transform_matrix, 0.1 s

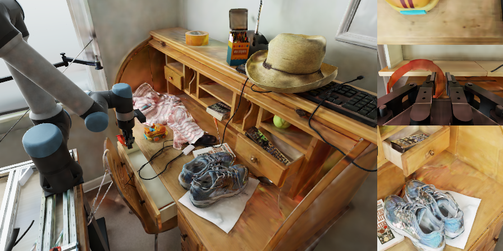R 297 60 180, -7 0 -100, 0 -100 0, 15. Camera 121 -761 856, 43 69 -58, 85 -53 0
matrix: 0.997 0.001 -0.071 0.297 0.001 -1.000 0.001 0.060 -0.071 -0.001 -0.997 0.180; gripper: 0.015

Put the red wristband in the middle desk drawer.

matrix: 1.000 0.001 0.000 0.301 0.001 -1.000 0.004 0.060 0.000 -0.004 -1.000 0.157; gripper: 0.000
